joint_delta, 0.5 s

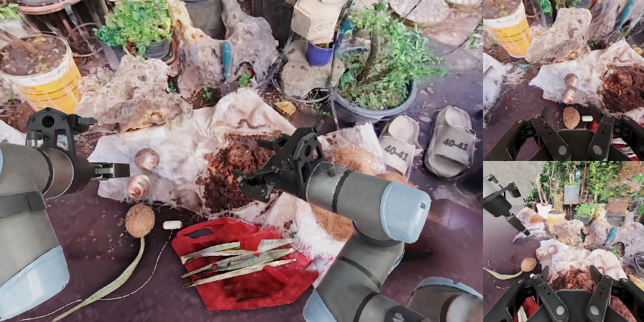R joints -44 -81 -144 17 94 -2, 428 -26 270, 57 68 -47, 77 -64 0, 88. L joints -68 -63 -132 -53 81 19, 419 281 242, 42 0 -91, 1 -100 0, 88. Camera 169 4 761, 45 -4 -89, -5 -100 2

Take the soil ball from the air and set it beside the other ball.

L501502503496499501500
